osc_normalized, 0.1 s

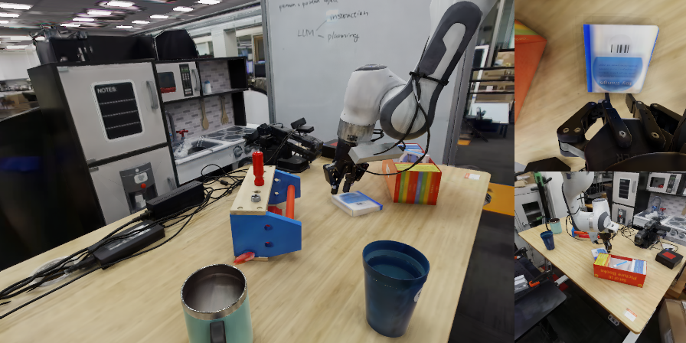R 615 -147 21, 19 -3 -98, 51 86 7, 36. Camera 310 562 386, 61 -70 -36, -77 -64 -6

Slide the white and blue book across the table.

[0.000, 0.000, 0.000, 0.000, 0.000, 0.000, 0.19]
